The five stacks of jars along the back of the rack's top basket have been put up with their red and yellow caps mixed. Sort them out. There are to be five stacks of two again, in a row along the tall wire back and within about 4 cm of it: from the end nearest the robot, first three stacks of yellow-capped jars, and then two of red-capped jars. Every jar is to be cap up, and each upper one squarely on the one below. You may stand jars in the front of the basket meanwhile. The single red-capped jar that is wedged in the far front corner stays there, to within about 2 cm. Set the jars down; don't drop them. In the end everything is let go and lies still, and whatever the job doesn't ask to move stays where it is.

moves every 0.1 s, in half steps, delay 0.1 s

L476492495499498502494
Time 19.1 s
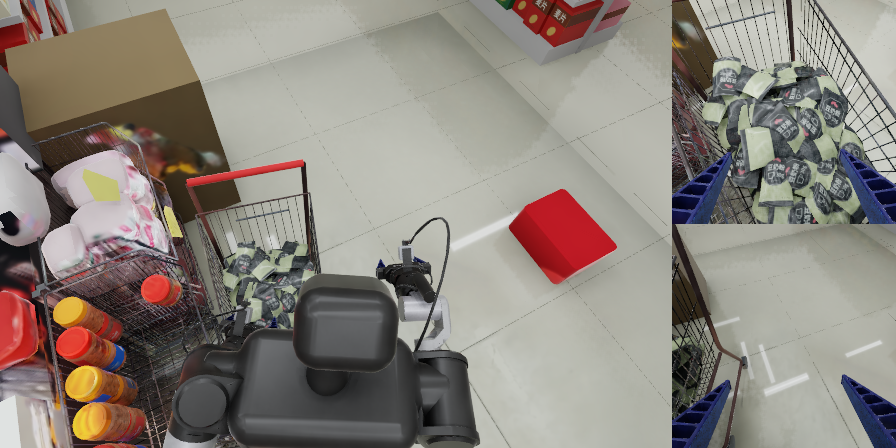C561 R560796385489558581599500513104e569762265 L452800339516559579598499481103e430733223

L452484490499496502494
L419474483499492504500
L397468477497490503500
L386468473497484503500
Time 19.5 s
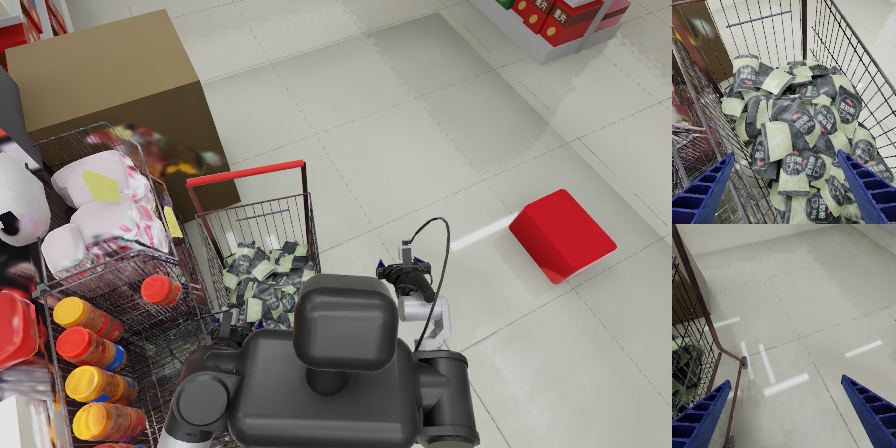C561 R560796385489558581599500513104e569762265 L437795336511560579599499486098e424726221

L384470472495480502500
L385474466493474502500
L383474463493472502500
L386476456491468501500
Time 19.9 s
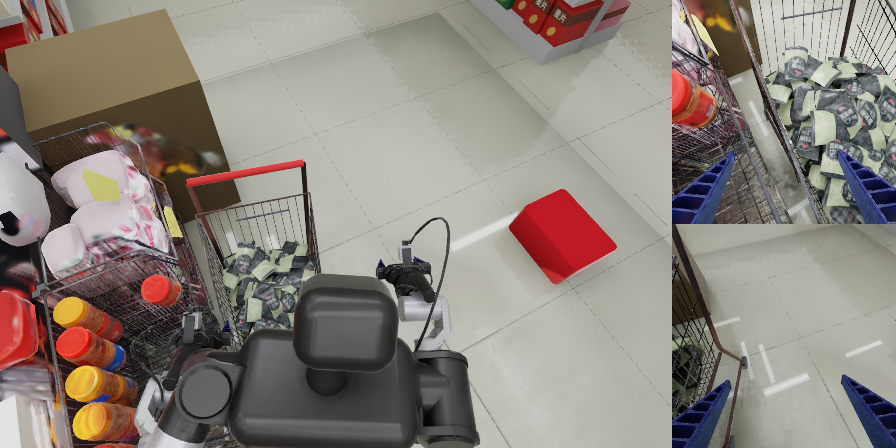C561 R560796385489558581599500513104e569762265 L413789329497563577600499504098e419714217

L386480451489466500500
L389482444489460500500
L391484438487458499500
L398484430489456496500
